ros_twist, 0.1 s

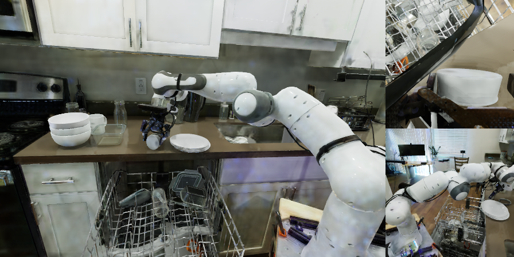R 750 -126 29, -4 38 -92, 99 10 0, 84. Camera 224 544 419, 40 -85 -34, -89 -44 6

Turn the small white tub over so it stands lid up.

twist: {linear: {x: 0.003, y: 0.002, z: 0.000}, angular: {x: 0.00, y: 0.00, z: 0.00}}
gripper: {position: 0.085}
